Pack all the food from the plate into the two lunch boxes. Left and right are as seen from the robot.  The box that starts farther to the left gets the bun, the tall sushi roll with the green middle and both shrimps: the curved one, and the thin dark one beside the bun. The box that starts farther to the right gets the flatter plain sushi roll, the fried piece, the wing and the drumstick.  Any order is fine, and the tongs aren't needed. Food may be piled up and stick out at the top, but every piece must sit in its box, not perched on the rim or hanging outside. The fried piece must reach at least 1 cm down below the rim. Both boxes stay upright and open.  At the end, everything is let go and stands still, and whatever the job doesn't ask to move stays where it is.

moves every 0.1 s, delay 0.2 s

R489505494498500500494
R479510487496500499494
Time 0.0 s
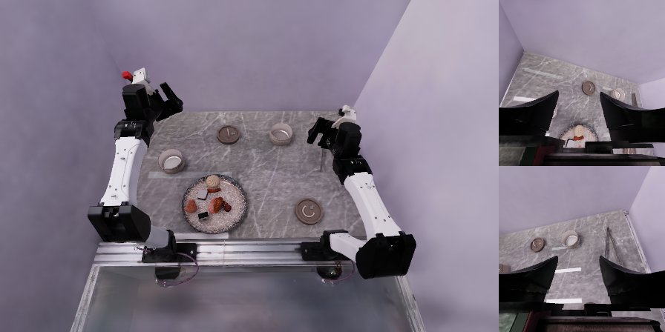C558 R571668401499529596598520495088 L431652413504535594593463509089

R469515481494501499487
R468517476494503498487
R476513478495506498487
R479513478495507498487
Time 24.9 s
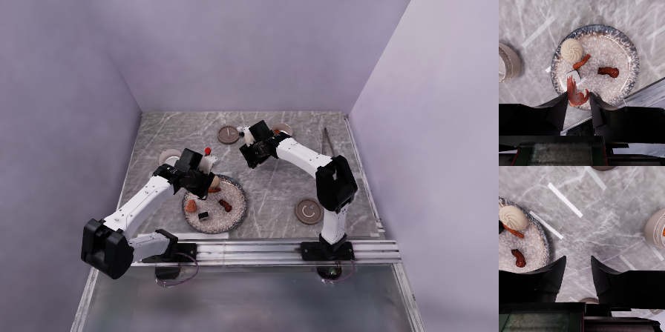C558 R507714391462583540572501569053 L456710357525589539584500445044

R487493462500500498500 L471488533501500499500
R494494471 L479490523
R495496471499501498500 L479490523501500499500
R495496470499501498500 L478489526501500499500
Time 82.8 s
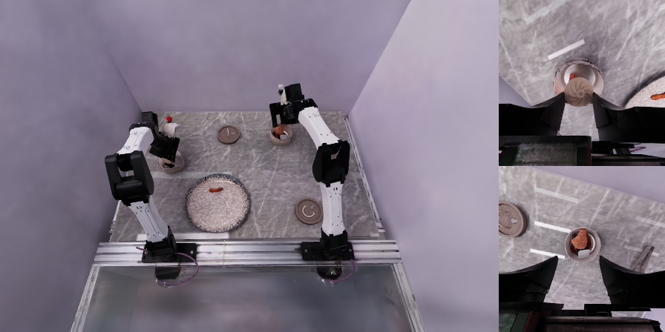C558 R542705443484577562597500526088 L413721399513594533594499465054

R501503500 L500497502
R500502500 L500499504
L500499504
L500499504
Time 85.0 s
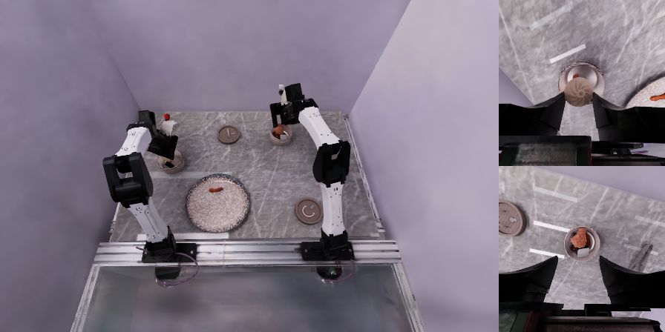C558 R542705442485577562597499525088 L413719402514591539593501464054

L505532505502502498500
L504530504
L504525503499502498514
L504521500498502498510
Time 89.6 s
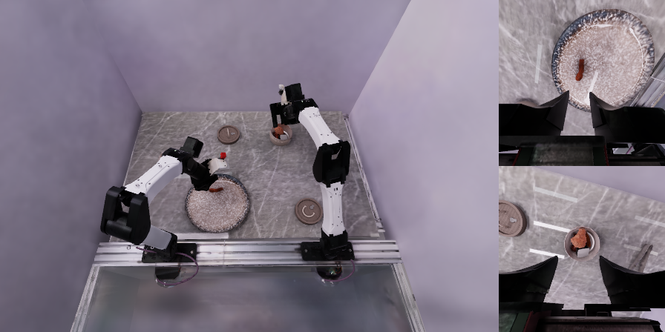C558 R542705442484577562597499525088 L461717365543589513531499405043

hold
hold
hold
hold
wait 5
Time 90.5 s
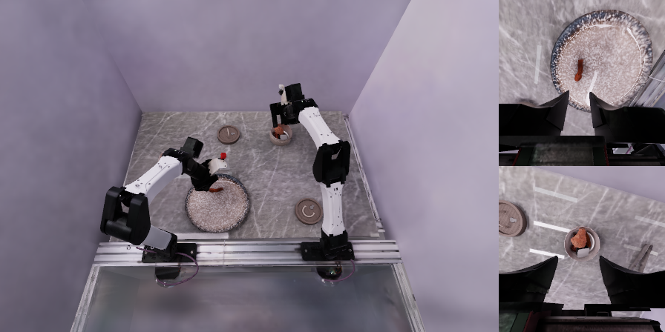C558 R542705442484577562597499525088 L461717365544589513531499405043

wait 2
L507508503501501500500
L515517506501502500500
L519529509501503500500
L520539514
L513541515
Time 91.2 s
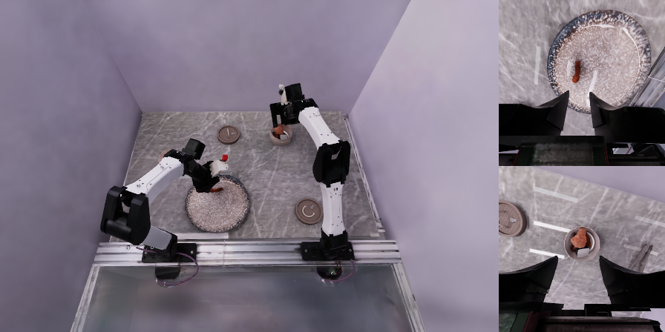C558 R542705442484577562597499525088 L464719364544589511528498404043

L509538515
L505527515504498499500
L504521515504499499500
L502515513504499500500
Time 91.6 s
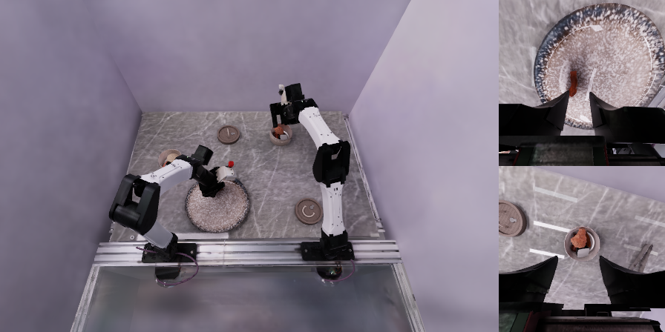C558 R542705442485577562597499525088 L467730364544590508526495404043

L502512511503499500500
L501511509503499500494
L500512507501499501494
L499512505500499501487
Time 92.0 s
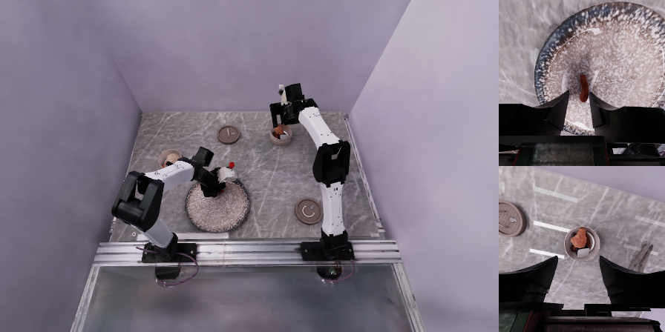C558 R542705442485577562597499525088 L468733366545589510527498404043

L498511503499499501487
L498511502499499502487
L497511502499499502487
L497511501499499502487
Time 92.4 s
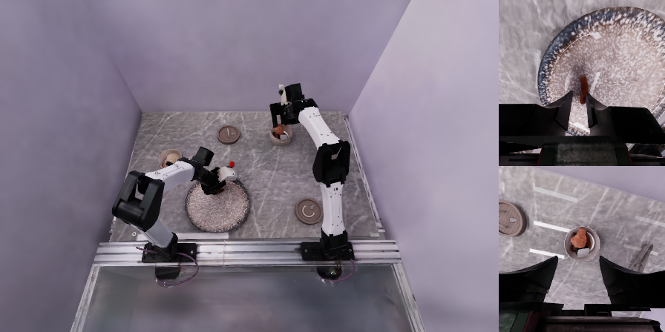C558 R542705442485577562597499525088 L469734367546588512527499404025

L496511501499499502488
L496502501499499503490
L496492501499499503494
L496474501499499503494
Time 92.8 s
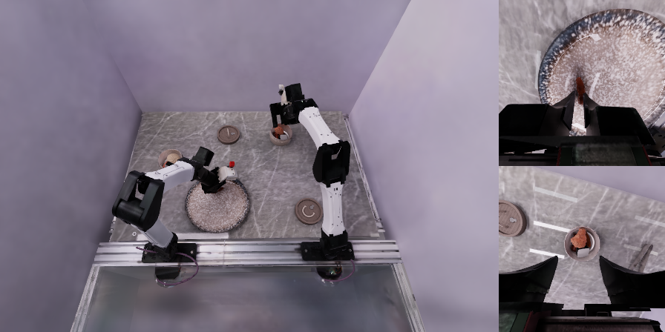C558 R542705442485577562597499525088 L469733367546588512527499404017

L496457502499499503494
L492439509501496502504
L486427514503493501500
L472439517502488501500
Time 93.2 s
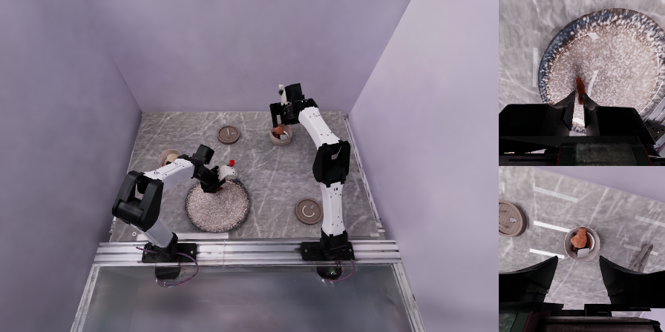C558 R542705442485577562597499525088 L468729367544589509527496404017

L460457518500483501500
L454475517498481502500
L455483517498481502500
L458483523500481501500
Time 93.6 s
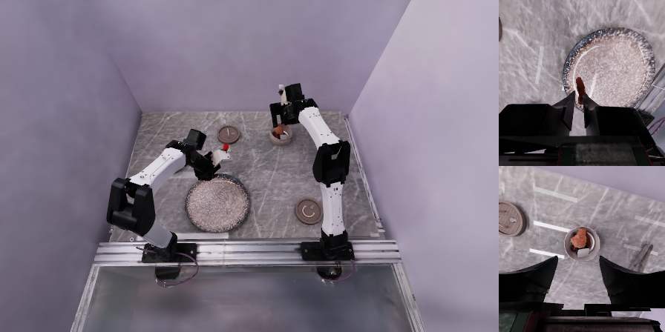C558 R542705442485577562597499525088 L460714373543589516539498408017

L460485525501481501500
L458488527501480501500
L458489527501480501500
L459489526502481501500
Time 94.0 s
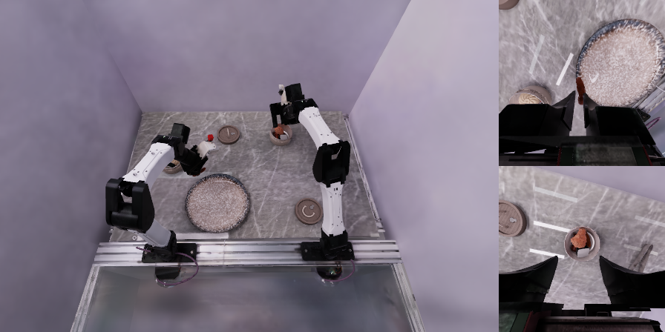C558 R542705442485577562597499525088 L450712378540589522553497415017

L458490528502481501500
L457491528502480502500
L458492529502481502500
L457494530503480502500
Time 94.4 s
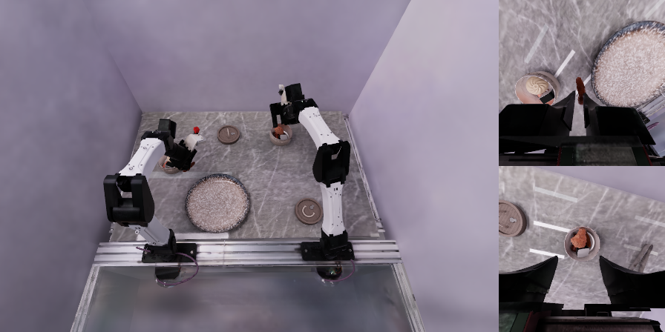C558 R542705442485577562597499525088 L438712384535589528567496426017

L457495530504480502500
L458494530505481502500
L462494530505482502500
L466493528505485502500
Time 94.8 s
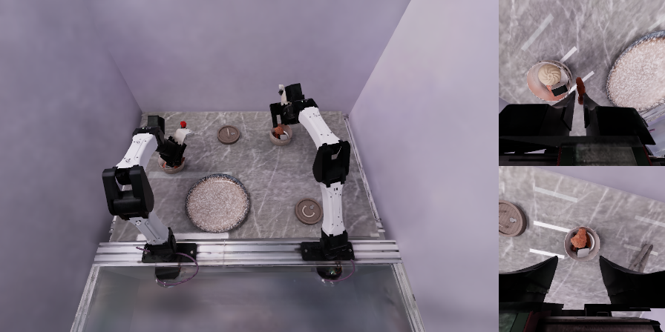C558 R542705442485577562597499525088 L427714389529590531579495439017

L471493525505487502500
L474492522505489502500
L479491518505491502500
L481490517506492502500
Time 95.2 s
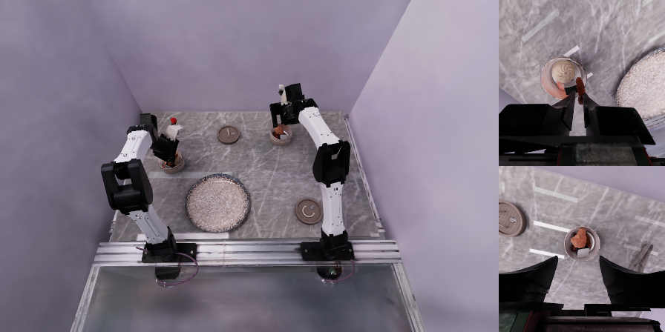C558 R542705442485577562597499525088 L419716394525591534586495450017

L482490517506493502500
L481490517505493503500
L480491517505492503500
L480491517505492503500
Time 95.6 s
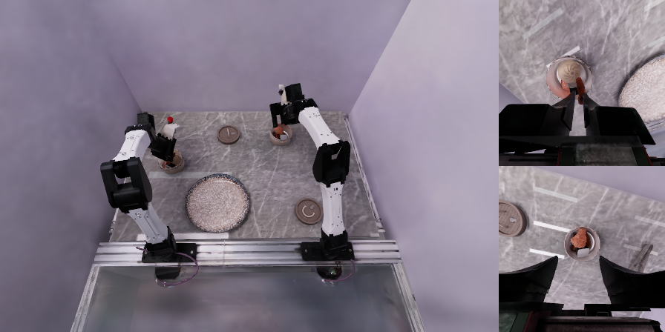C558 R542705442485577562597499525088 L417716396523590536589495454017

L481490515505493502500
L484489514505494502500
L486488513505496502500
L488488512505496503500
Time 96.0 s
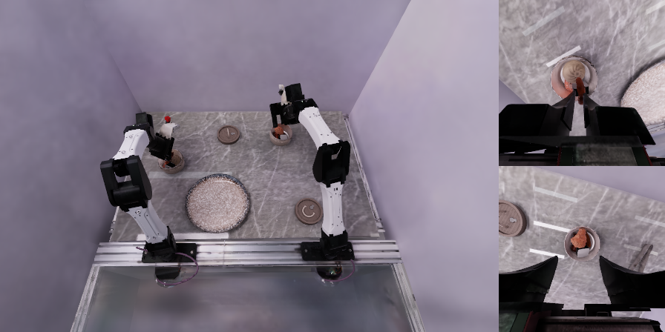C558 R542705442485577562597499525088 L414717397522591537590495457017

L489488512505497503500
L489488512505497503500
L490489511505497502500
L492493507503498501500
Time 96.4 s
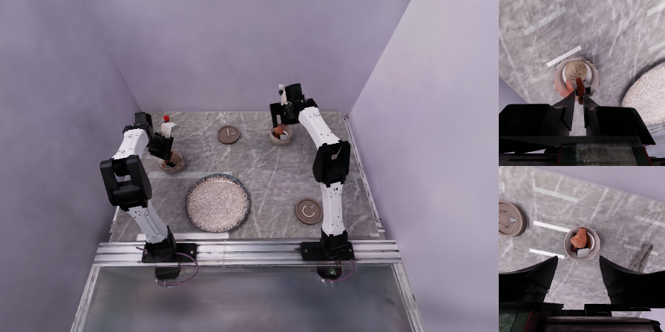C558 R542705442485577562597499525088 L413717398521590538591497459017

L496498502
hold
hold
hold
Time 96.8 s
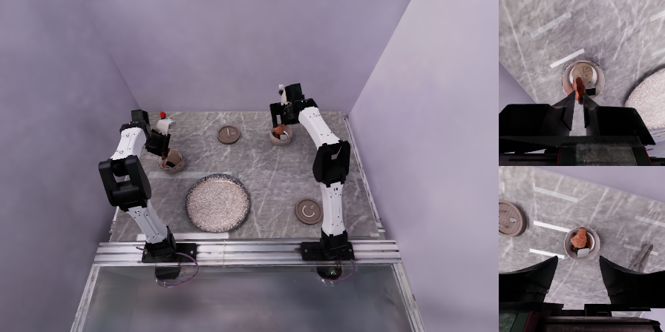C558 R542705442485577562597499525088 L411714400518589541592499461017

hold
L499503501500497500500
L497505502500493500500
L495509504500489500500
L494514504499486500500
L494521503498485500500
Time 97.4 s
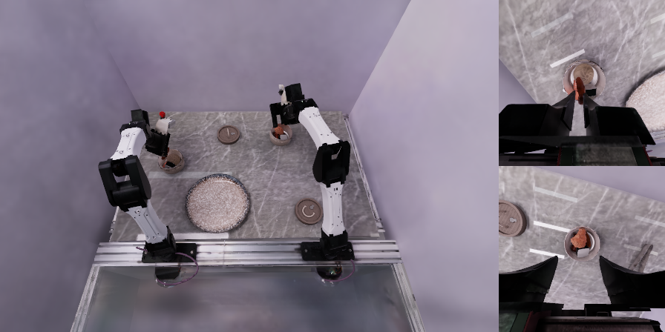C558 R542705442485577562597499525088 L410714401517589543593500464017

L494527501498485499500
L495530500498488499500
L496530500499491500500
L497525500499495500500
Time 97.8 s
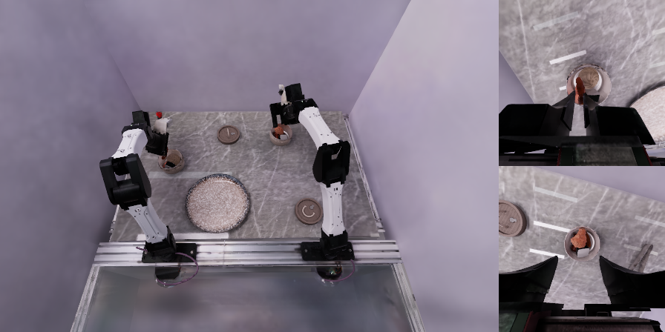C558 R542705442484577562597499525088 L408718403511589545597500476017

L498521499499497500500
L499514498500498500514
L500510497500499500510
L501508496499499500508
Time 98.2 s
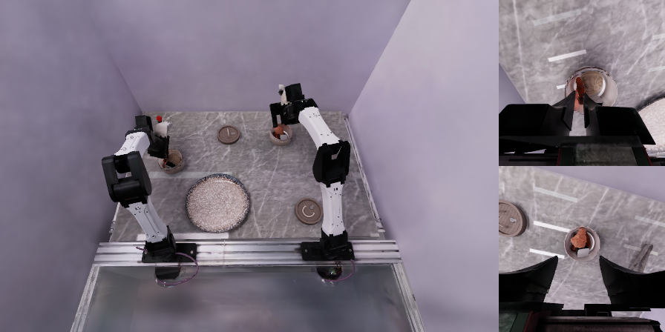C558 R542705442484577562597499525088 L408724404509589545598500481017

L501506496
L501497495
L501488495
L500472495
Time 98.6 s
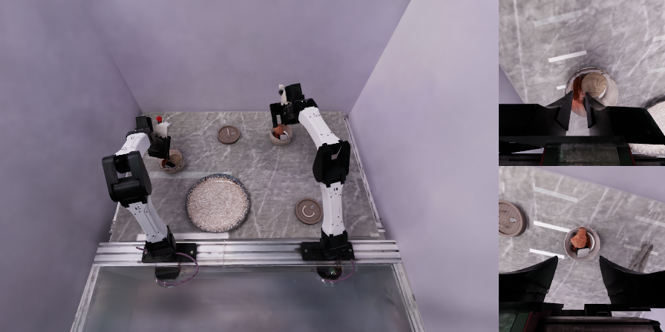C558 R542705442484577562597499525088 L407725404508589545598500482027

L501455496
L501443494502500500500
L503439488505500500500
L505455481505500499540
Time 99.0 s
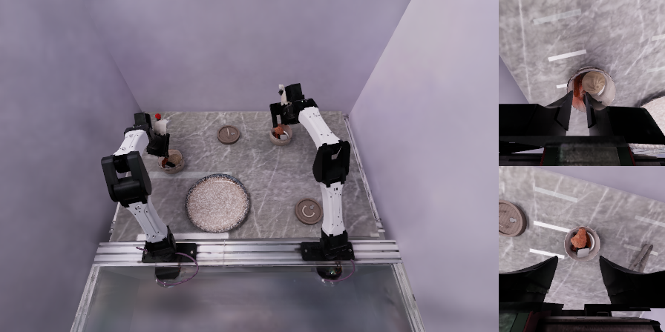C558 R542705442484577562597499525088 L407720405508589545598500482027

L506468481506501498540
L505483484506501497540
L506496483504501496523
L506498487505501497518
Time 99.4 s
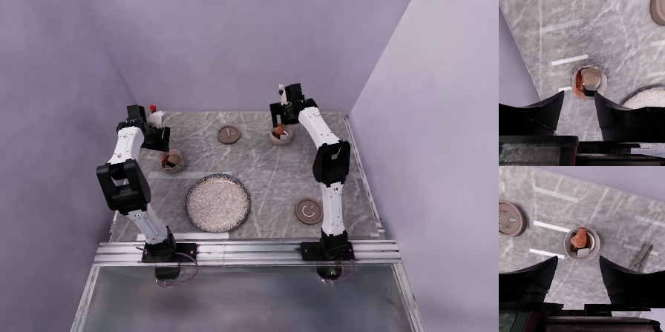C558 R542705442484577562597499525088 L408707402507586550598502483067

L506494494506501498508
L505490498506502498500
L504489501506501498500
L504491500504501498500
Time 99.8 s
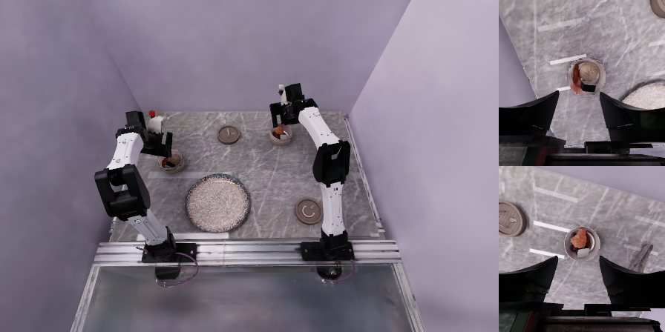C558 R542705442484577562597499525088 L408708398508585551599500483087

L504493499503501499500
L504493498503501499500
L503493499503501499500
L502495499
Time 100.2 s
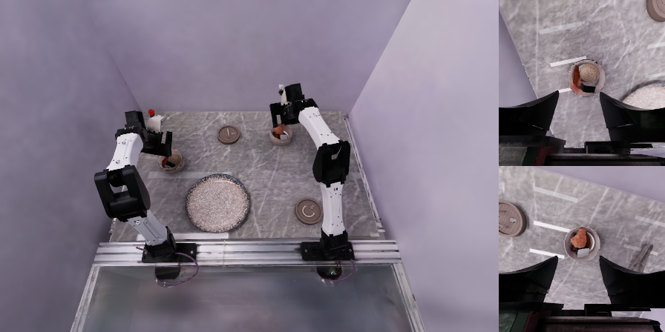C558 R542705442484577562597499525088 L408708399509585553599500483087

L501498500
hold
L500502499
hold
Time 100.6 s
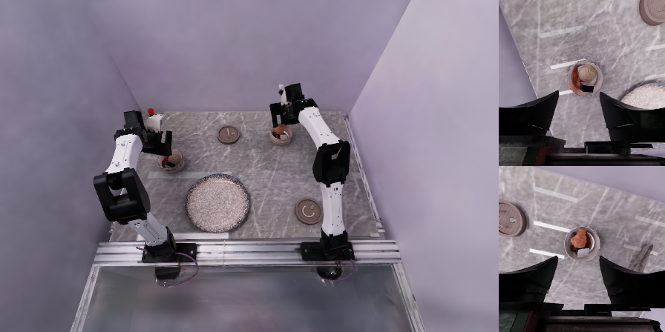C558 R542705442484577562597499525088 L409706398510583555598500482087

hold
hold
hold
hold
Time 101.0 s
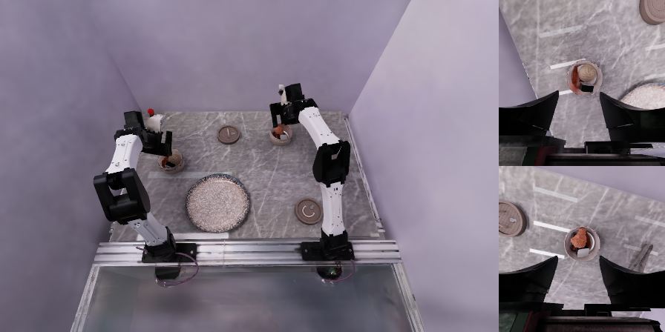C558 R542705442484577562597499525088 L409706398510583555598500482087

hold
hold
hold
hold
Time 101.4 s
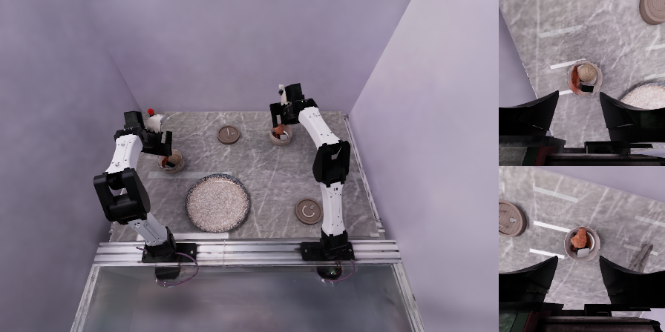C558 R542705442484577562597499525088 L409706398510583555598500482087

hold
hold
hold
hold
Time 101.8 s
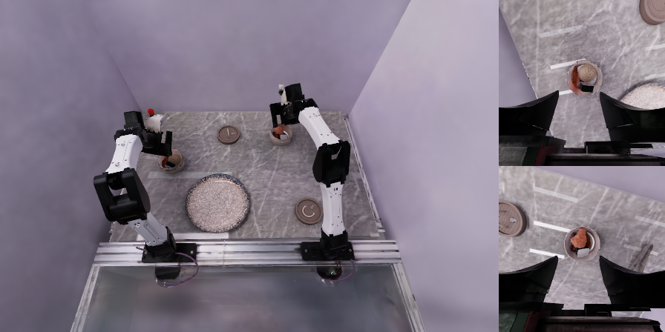C558 R542705442484577562597499525088 L409706398510583555598500482087

done
